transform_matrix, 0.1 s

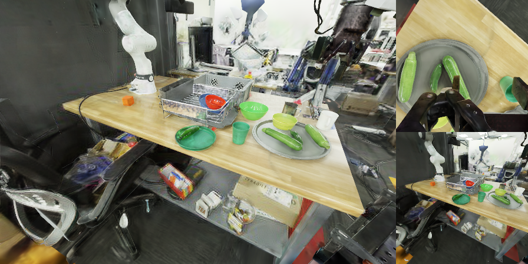R 451 -40 325, -2 10 -100, 31 95 8, 68. Camera 180 528 443, 75 -39 -54, -45 -89 2
matrix: -0.949 0.315 -0.024 0.451 0.311 0.945 0.096 -0.040 0.053 0.084 -0.995 0.325; gripper: 0.068

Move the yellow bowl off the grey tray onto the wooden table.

matrix: -0.952 0.306 -0.010 0.478 0.303 0.947 0.107 -0.074 0.042 0.099 -0.994 0.311; gripper: 0.062
